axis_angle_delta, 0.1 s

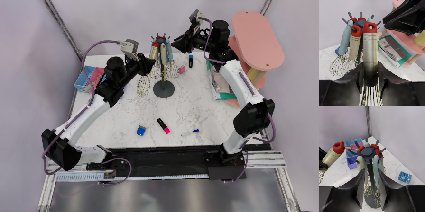R 435 -63 412, 50 86 -4, 86 -50 -5, 25. L 360 50 384, 80 -61 -2, -59 -78 23, 26. Camera -182 3 956, 48 2 -88, -2 -100 -3

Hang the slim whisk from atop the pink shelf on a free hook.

right position: 0.0 0.6 0.0; rotation: -0.04 -0.11 0.99 1.2; gripper: 2.4
left position: -0.1 0.1 0.1; rotation: 0.38 -0.78 -0.50 0.4; gripper: 0.0
